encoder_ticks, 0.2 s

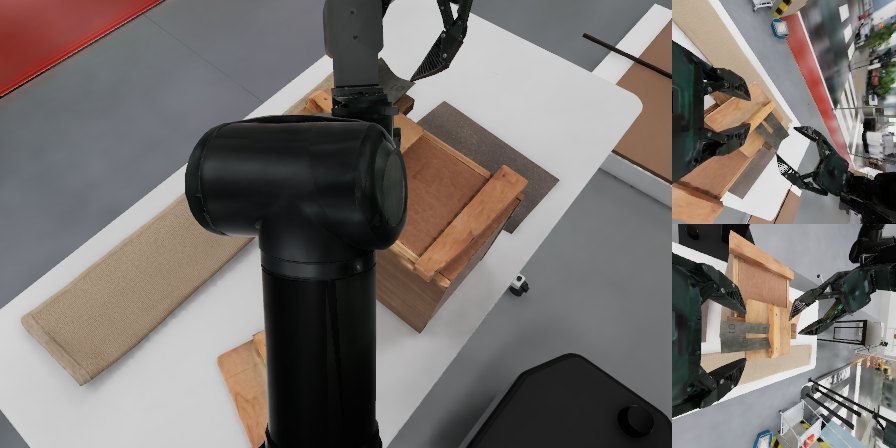R joints -72 -36 57 -83 -20 36 72, 562 -59 278, 4 67 -74, 100 1 6, 84. L joints -52 33 -25 -113 86 85 29, 532 64 289, 56 -48 -67, -67 -74 -2, 47. Camera 234 389 780, 36 -38 -85, -73 -68 0
1233,1641,2691,1101,1816,2456,2868,84,1459,2425,1763,767,3030,3012,2378,47

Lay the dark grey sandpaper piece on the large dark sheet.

1233,1641,2691,1101,1816,2456,2868,84,1458,2426,1766,766,3032,3010,2377,48
